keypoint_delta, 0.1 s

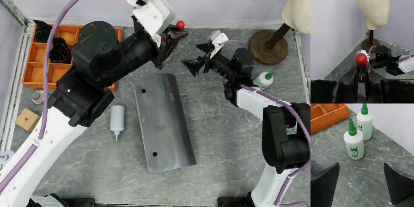R 133 753 418, -76 13 64, 65 2 76, 78. L 53 423 286, 81 1 58, 58 3 -81, 9. Camera 866, 0 96 29, 100 0 0

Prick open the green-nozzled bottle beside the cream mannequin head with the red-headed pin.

R522503475505499516523497512 L500500500495500507505500493
